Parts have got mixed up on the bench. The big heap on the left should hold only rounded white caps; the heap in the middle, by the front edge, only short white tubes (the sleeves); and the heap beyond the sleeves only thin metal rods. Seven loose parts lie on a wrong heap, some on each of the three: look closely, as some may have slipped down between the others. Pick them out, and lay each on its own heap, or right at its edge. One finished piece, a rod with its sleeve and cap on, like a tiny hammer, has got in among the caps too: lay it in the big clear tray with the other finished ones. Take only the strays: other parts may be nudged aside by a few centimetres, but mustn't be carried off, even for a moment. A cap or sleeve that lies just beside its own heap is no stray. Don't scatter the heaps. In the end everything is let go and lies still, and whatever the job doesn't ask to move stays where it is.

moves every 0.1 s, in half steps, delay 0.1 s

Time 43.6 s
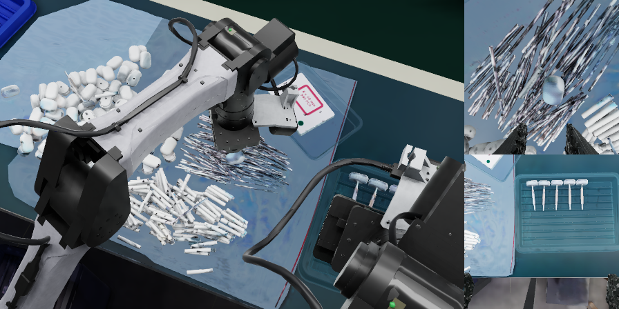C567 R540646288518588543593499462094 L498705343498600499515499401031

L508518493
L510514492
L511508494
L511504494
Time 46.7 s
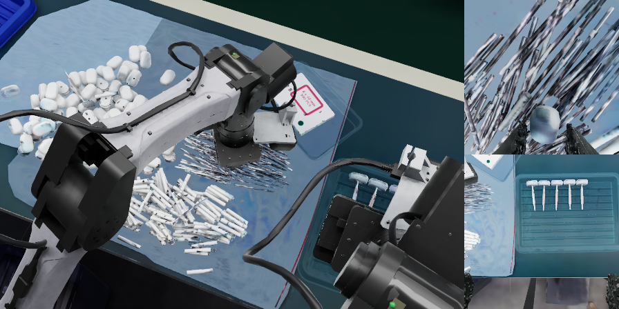C567 R540646288518588543593499462094 L499715341499600499517499402031

L498508501501504502495
L498508501501504502494
L498504501501504502494
L498504501501502502494
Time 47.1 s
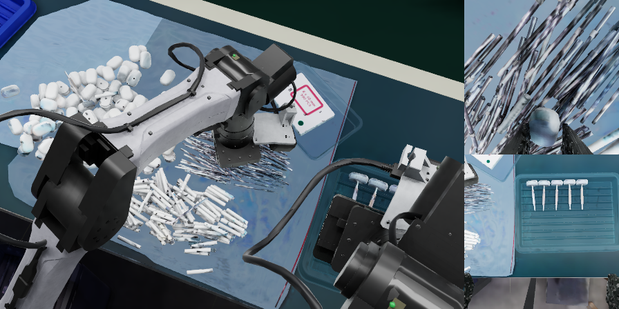C567 R540646288518588543593499462094 L499716341499600499517499401022

L498504501501502502494
L498504501499502503494
L498504501499502503494
L498504501501500502495
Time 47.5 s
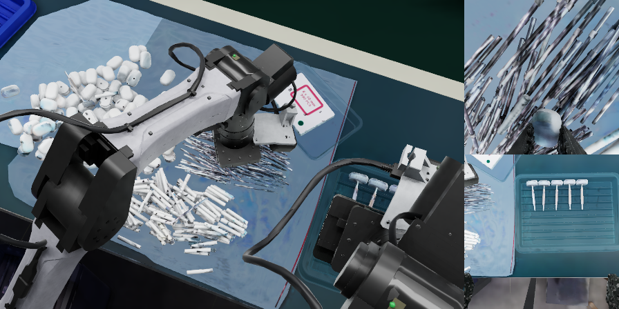C567 R540646288518588543593499462094 L499716341499600499516499401019

L498504501501500502507
L498494501
L500486500
L498476501
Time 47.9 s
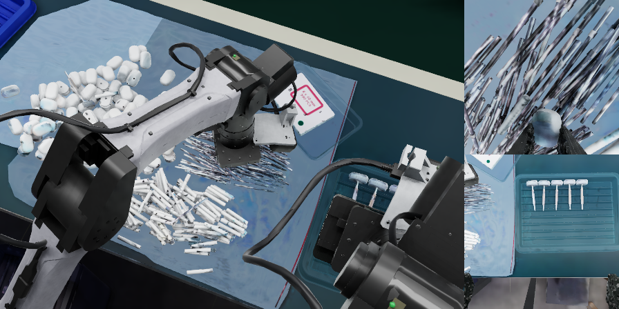C567 R540646288518588543593499462094 L499716341499600499516499401019

L500464500
L497466499
L494476496
L491484493
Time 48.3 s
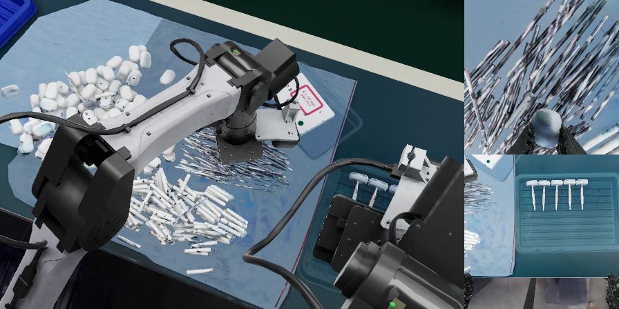C567 R540646288518588543593499462094 L500713342500600500516500401019

L492486495
L492486496
L494486496
L495488498
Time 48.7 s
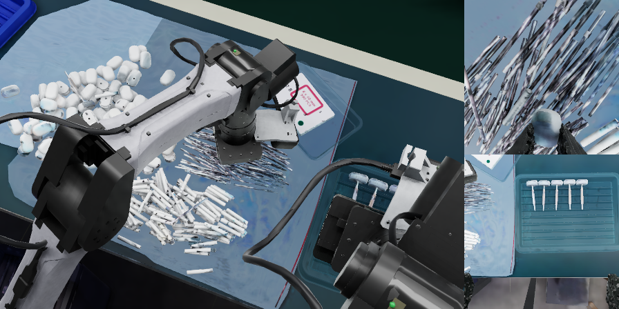C567 R540646288518588543593499462094 L499713341499600499516499401019

L497490499
L498492501
L501492502
L501494502
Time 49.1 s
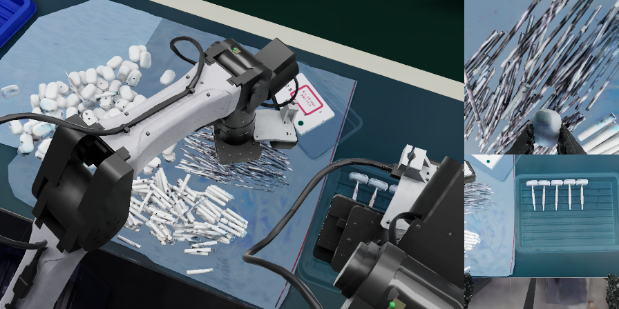C567 R540646288518588543593499462094 L499712341498600498516499401019

hold
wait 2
L499474503
L497452503
L477444524
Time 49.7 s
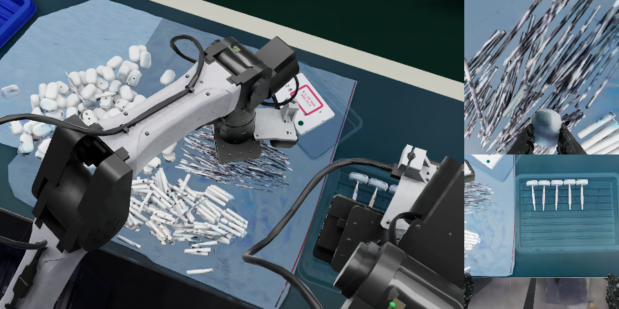C567 R540646288518588543593499462094 L499710341498600499516499401019

L455452538
L441468541499500503500
L426482553
L422494559499500503500
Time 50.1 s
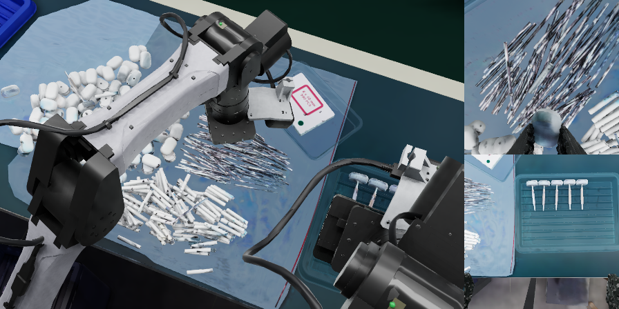C567 R540646288518588543593499462094 L496702346500600501516501401019

L429496561
L431500562502502499500
L432508564
L433518559
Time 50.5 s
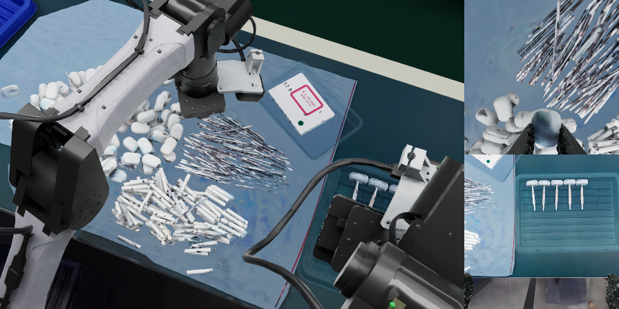C567 R540646288518588543593499462094 L485699356501600503518502402019

L432520564498502501500
L432532564
L432546558491502505500
L431558556491504505500
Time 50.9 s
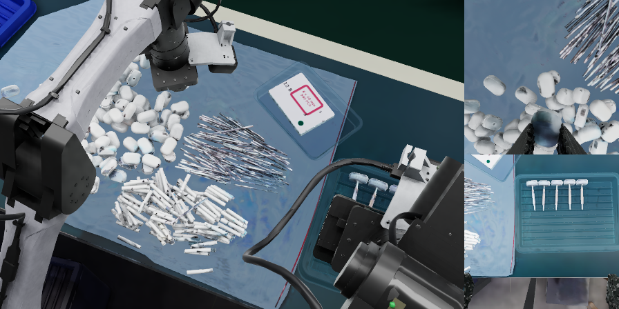C567 R540646288518588543593499462094 L475695367503600508519507402019

L430564552491504505500
L433564551491504504500
L451578540493502503500
L467588525493502503500
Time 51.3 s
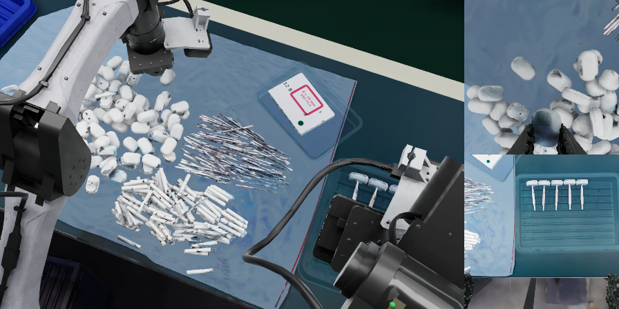C567 R540646288518588543593499462094 L465698375502600508519508402019

L480592514492502501500
L491580521
L491564527
L490552525
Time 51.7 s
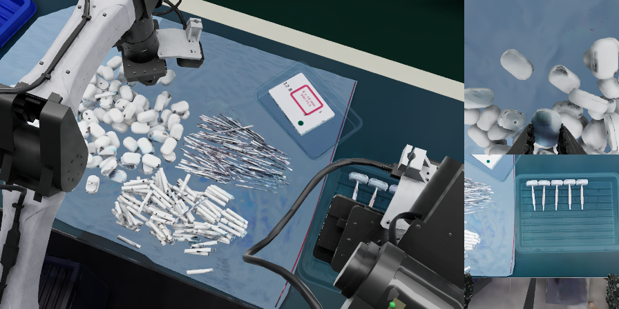C567 R540646288518588543593499462094 L462707375500600503518503402019

L489548521
L491546521
L491548516
L490548514
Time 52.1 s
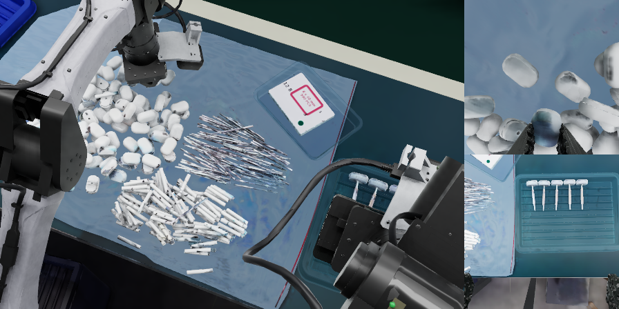C567 R540646288518588543593499462094 L462711377501600504517504402019

L492548514
L493540515
L490536514
L490532512
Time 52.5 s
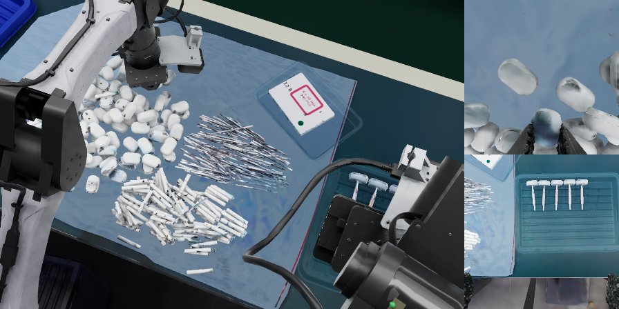C567 R540646288518588543593499462094 L462713377501600504517504402019

L489532511
L490526512
L490526512
L490524508
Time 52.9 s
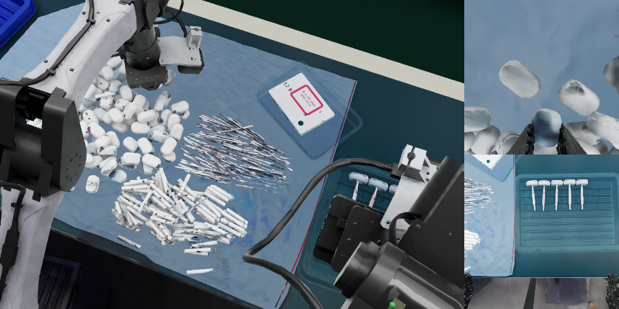C567 R540646288518588543593499462094 L461714378501600505518505402019

L495522504
L502518499
L506514498
L505512496
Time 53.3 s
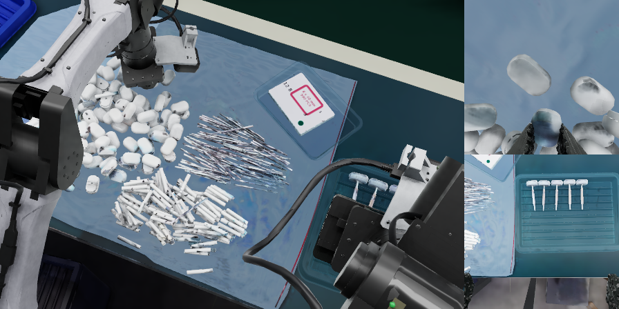C567 R540646288518588543593499462094 L460715379501600506518506402019

L504512494
L504512494
L504510494
L505506496
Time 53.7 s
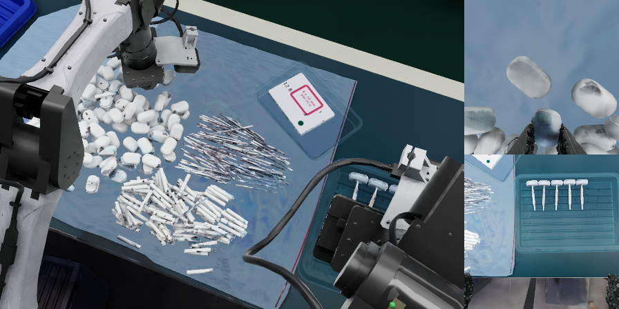C567 R540646288518588543593499462094 L460716379501600506518505402019

L503502497
hold
hold
hold
L500498500500500500514
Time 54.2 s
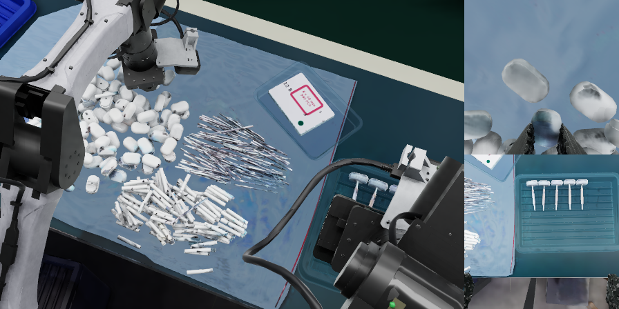C567 R540646288518588543593499462094 L461717379502600505518504402019

L500498500500500500509
hold
hold
hold
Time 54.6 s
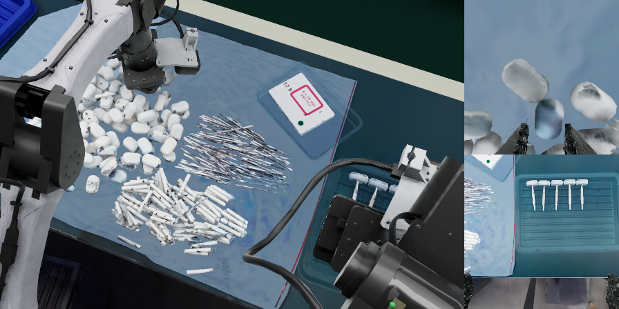C567 R540646288518588543593499462094 L461717379502600505518504402029

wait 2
L500476500
L500452500
L485418493498500501495
L470394483494498502495
L446422465487496505494
